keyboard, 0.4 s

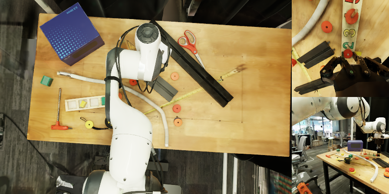R 11 999 240, 1 100 1, -31 0 95, 36. Camera 1023, 0 100 7, 100 0 0

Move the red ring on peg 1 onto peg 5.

> r14 s2 x36
